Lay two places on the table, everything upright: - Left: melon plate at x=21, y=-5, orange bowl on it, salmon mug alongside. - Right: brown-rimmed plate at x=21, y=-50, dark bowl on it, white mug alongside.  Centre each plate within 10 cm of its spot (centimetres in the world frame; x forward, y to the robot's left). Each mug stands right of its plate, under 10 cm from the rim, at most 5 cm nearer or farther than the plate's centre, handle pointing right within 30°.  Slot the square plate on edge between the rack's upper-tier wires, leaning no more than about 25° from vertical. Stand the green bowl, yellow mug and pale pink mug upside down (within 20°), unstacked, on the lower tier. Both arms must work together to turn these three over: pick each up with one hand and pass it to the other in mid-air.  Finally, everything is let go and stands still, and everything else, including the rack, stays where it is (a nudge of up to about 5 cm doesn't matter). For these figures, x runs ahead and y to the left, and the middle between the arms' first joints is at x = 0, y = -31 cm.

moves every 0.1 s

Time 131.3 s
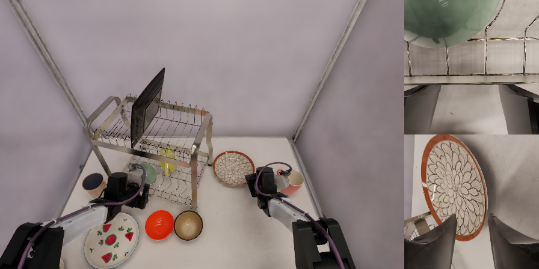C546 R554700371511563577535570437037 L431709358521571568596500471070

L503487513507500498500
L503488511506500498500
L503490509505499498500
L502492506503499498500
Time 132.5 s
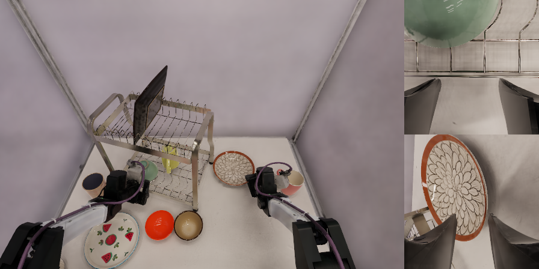C546 R554700372511563577535570437037 L432706361522566572596500471070

L500502497
L500502497
L500502497
L500502497
R502505504502499499500 L498498491
R504510507503499499500 L496494486
R503518507503499499500 L493489478
R502528505 L491489471
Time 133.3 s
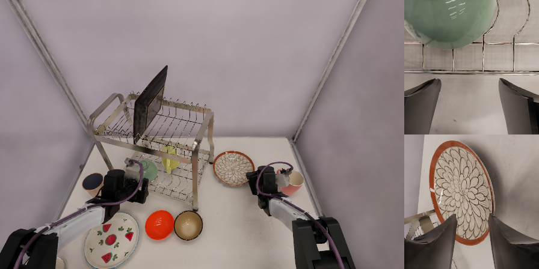C546 R555699374512559580535573441037 L432699362522561576596500472070

R499534500 L490499468496501502500
R497534499497499500500 L489515465491501503500
R496529501 L489536460484502505500
R495525503 L489549457479502506500
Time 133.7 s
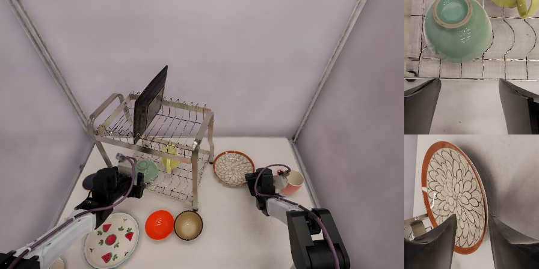C546 R555704376512559580535572441037 L431687363523550584596501473070

R494524502 L489551457479502506500
R494521502 L490551458479502506500
R495518503 L491552459478502507500
R495518505 L491553461478502507500
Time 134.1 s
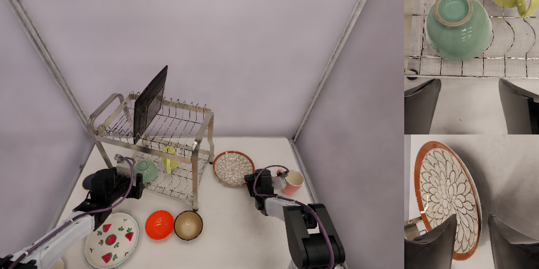C546 R554708376512560579535572440037 L431686362523549584596500473070

R494517506 L491554461478502507500
R494514506 L492550463479502506500
R494509505500500500485 L493540469482502505500
R495506505501500500485 L495527478487502504500
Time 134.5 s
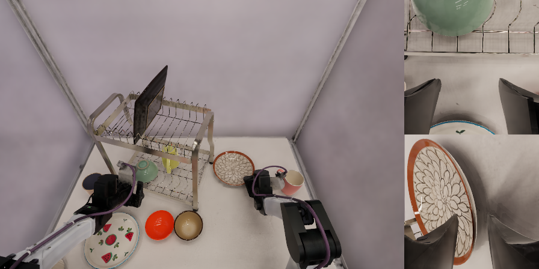C546 R554711377512561578536571439028 L430695355522560577596500472070

R496506504500500500489 L496518485491501503500
R496507503 L498513489493501502500
R496507503 L499510492495500502500
R497507502 L499505496497500501500
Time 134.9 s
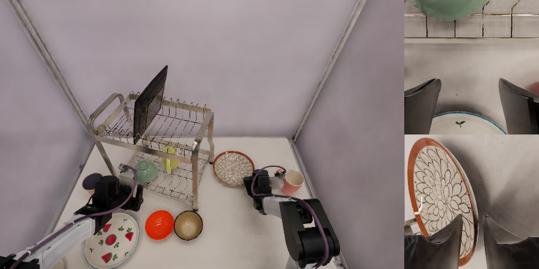C546 R553711378511561579536571440022 L429698352522564573596500471070

R498504501500501500489 L500503498
R500501501501501500489
R500499501501501500492
hold
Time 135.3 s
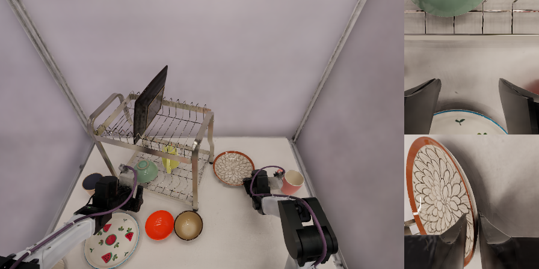C546 R553712378512561579536571440011 L429699351522566572596500471070

hold
hold
R500501499500500500489
R500501499500500500489
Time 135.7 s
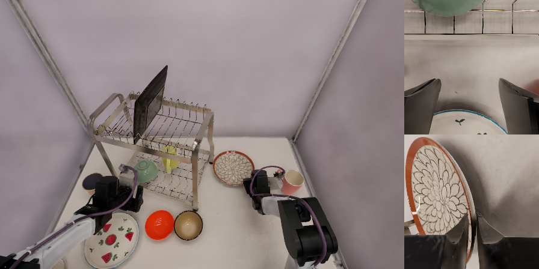C546 R553712378512561579536571439007 L429699351522566572596500471070

R500500499500500500494
R500499499500499501495
R500499499500499501495
R500499499500499501495
L500499502
L500499502
R498499499 L500498502
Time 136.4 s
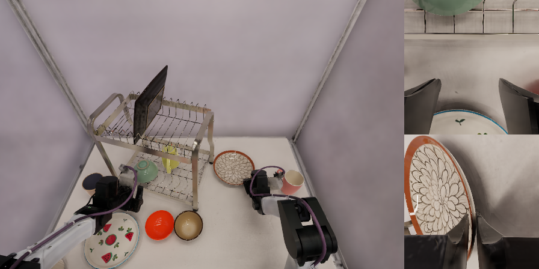C546 R553713378513561578536571439006 L429700351521566572596500471070

R498499499 L500498501
R498500499 L500498501
L500498501
R498499499 L501498501
R498500499
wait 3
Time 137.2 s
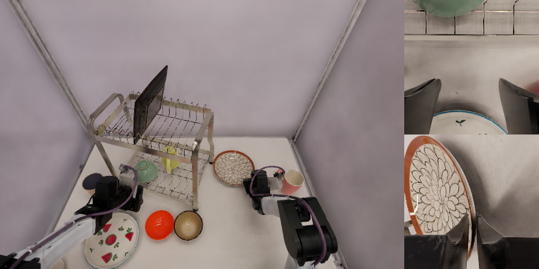C546 R553713378512561578536571439006 L429699352521566572596500471070

hold
hold
hold
hold
R503500488493499500495 L488509476488498502500
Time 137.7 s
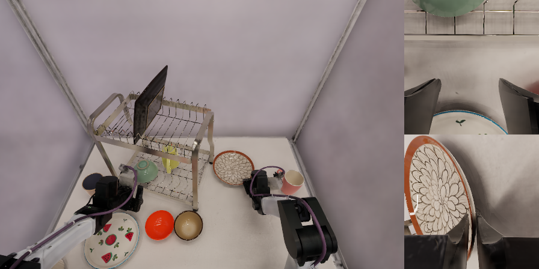C546 R552713378512561579536571440006 L429699352521566572596500471070

R505501477487497500495 L477518451475497505500
R507480482492495501495 L467506443473495505500
R510460492499493501495 L459487445477493504500
R509458491503490501495 L456465458483493501500
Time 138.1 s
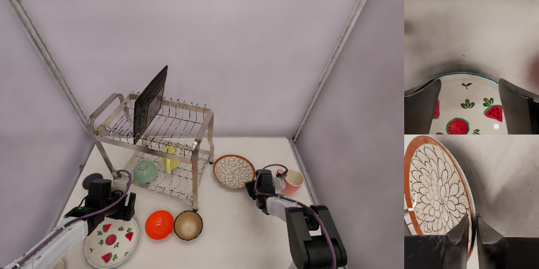C546 R553711372507567574538566436006 L421702340515579560597499477070

R505458490507488501495 L456453466486495498500
R499464482508484501495 L450454478485497496487
R493474472506481502495 L446460485483498495487
R488484460502476503495 L438467505484499497474
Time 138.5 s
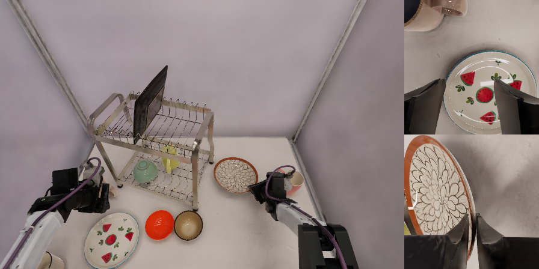C546 R555704363495568573545567441006 L400684338507582556600497491056

R485490452500473504495 L434473522485500499482
R484489442499470506495 L441487540486503501485
R483488435499468507495 L448498551487505502500
R486484435501469507495 L466511550488507501500
